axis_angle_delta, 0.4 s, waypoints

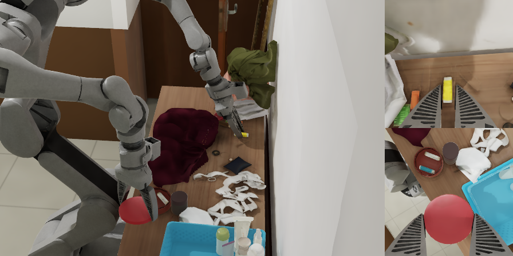R 426 -406 153, 0 1 -100, 91 -42 0, 108. L 658 197 18, 43 0 -90, 1 -100 0, 31. Camera 787 -1484 1261, -15 79 -59, 98 18 0

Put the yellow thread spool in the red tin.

right position: 0.0 0.0 0.0; gripper: 8.4
left position: 0.0 -0.1 0.0; rotation: -0.20 -0.93 0.30 0.1; gripper: 1.1
